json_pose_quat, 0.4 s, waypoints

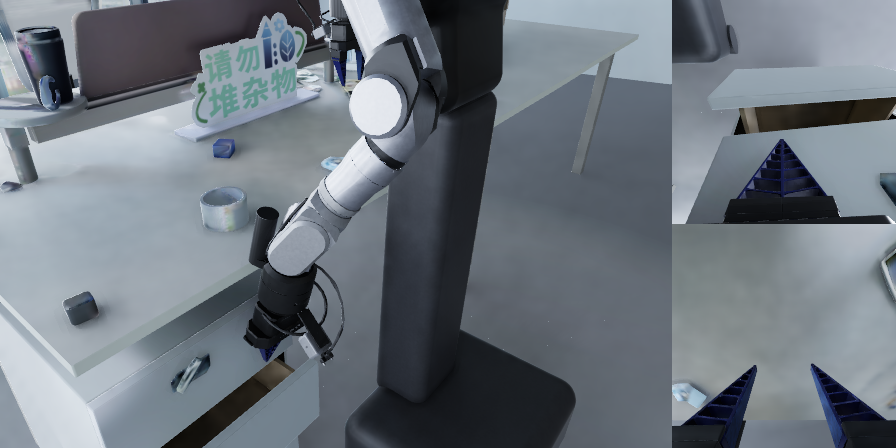R 366 -270 371, 0 -1 -100, 5 -100 1, 71. L 42 373 49, 18 11 -98, 0 99 11, 0. Camera -506 823 754, 55 -66 -51, -76 -65 0
{"right": {"position": [0.366, -0.270, 0.371], "rotation": [0.003, 1.000, 0.025, 0.002], "gripper": 0.071}, "left": {"position": [0.042, 0.373, 0.049], "rotation": [0.089, 0.003, 0.994, 0.056], "gripper": 0.000}}

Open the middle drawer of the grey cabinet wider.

{"right": {"position": [0.366, -0.269, 0.371], "gripper": 0.072}, "left": {"position": [0.040, 0.370, 0.000], "rotation": [0.075, 0.003, 0.996, 0.055]}}
